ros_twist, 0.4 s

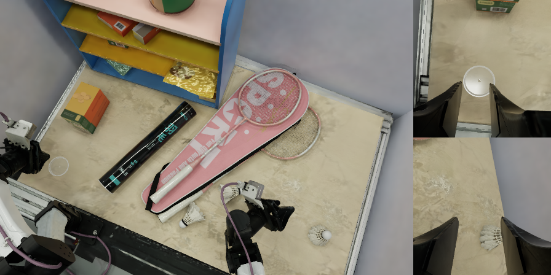R 295 -285 120, 87 -45 -21, -15 -64 75, 50. L 157 448 135, 70 6 -71, 10 -100 1, 32. Camera 135 -106 1047, 27 11 -95, 39 -92 0

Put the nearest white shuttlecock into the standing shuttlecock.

right_twist: {linear: {x: -0.021, y: 0.099, z: -0.004}, angular: {x: -0.34, y: 0.44, z: 0.50}}
right_gripper: {position: 0.050}
left_twist: {linear: {x: 0.000, y: 0.000, z: 0.000}, angular: {x: 0.00, y: 0.00, z: 0.00}}
left_gripper: {position: 0.032}
